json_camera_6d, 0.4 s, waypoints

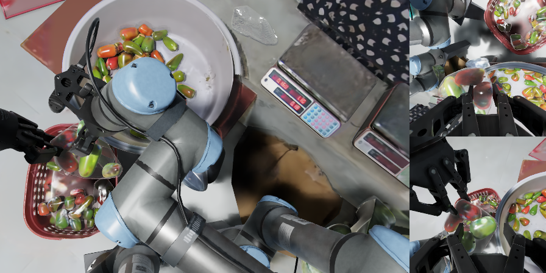R -257 -15 624, -60 17 78, 30 -86 42, 73. L -323 21 625, 35 26 90, -67 -61 43, 36. Camera 1290, 9 -18 -98
{"right": {"position": [-0.257, -0.015, 0.624], "rotation": [-0.741, -0.489, -0.460, 0.303, -0.855, 0.421], "gripper": 0.073}, "left": {"position": [-0.323, 0.021, 0.625], "rotation": [-0.657, 0.753, 0.039, -0.669, -0.606, 0.430], "gripper": 0.036}}

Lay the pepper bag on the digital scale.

{"right": {"position": [-0.262, -0.014, 0.630], "rotation": [-0.743, -0.488, -0.459, 0.303, -0.856, 0.420], "gripper": 0.072}, "left": {"position": [-0.323, 0.021, 0.625], "rotation": [-0.658, 0.752, 0.038, -0.669, -0.606, 0.430], "gripper": 0.000}}
